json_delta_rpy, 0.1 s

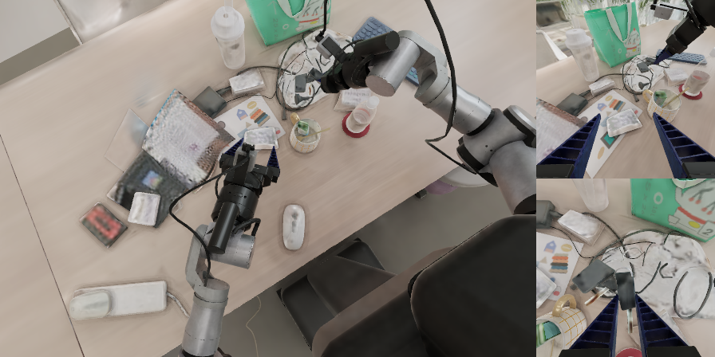R 542 -252 112, 55 16 -82, 28 -96 0, 25. L 450 19 178, 63 -68 -38, -74 -68 -1, 80. Camera 248 114 928, 15 -10 -98, -53 -85 0

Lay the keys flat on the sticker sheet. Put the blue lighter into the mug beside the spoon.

{"right": {"position": {"x": 2.3, "y": 13.8, "z": -0.3}, "grip": 0.14}, "left": {"position": {"x": 0.7, "y": 8.0, "z": 1.1}, "rotation": {"roll": 0.4, "pitch": 0.9, "yaw": 0.5}, "grip": 0.78}}
